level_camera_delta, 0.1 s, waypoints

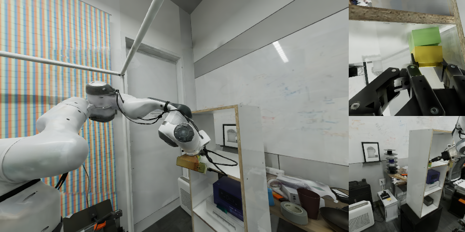R 122 213 648, 27 50 83, -90 -17 40, 28. Camera 253, 0 -4 100, 100 6 0

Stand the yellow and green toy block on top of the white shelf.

R508498504511498525472
